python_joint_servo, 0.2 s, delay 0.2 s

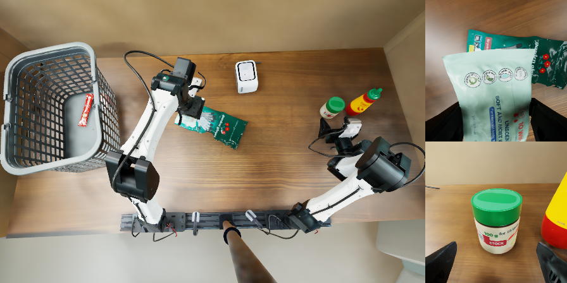R joints -46 128 38 74 -46 -10, 386 -471 46, 98 3 -19, 3 -100 -1, 98. L joints -17 110 101 -68 2 1, 394 122 165, 20 -10 -97, -33 -94 3, 68. Camera 43 34 905, 29 1 -96, -2 -100 -2
right.servo_j([-0.802, 2.235, 0.655, 1.297, -0.806, -0.177])
right.gripper.move(0.098)
left.servo_j([-0.305, 1.920, 1.762, -1.194, 0.030, 0.016])
left.gripper.move(0.068)

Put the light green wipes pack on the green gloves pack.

left.servo_j([-0.390, 2.022, 1.773, -1.122, 0.039, -0.016])
left.gripper.move(0.063)
